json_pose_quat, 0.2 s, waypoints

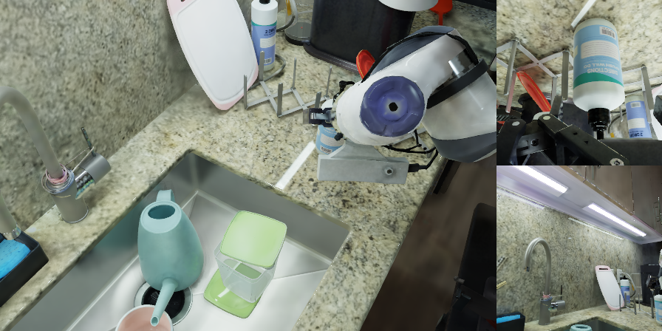R 491 -241 294, 29 -64 -71, 91 41 0, 88. Camera 359 401 871, 30 -59 -74, -89 -45 0
{"arm": {"position": [0.491, -0.241, 0.294], "rotation": [0.323, 0.500, 0.777, -0.207], "gripper": 0.088}}

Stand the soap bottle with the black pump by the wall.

{"arm": {"position": [0.493, -0.247, 0.287], "rotation": [0.322, 0.500, 0.777, -0.207]}}
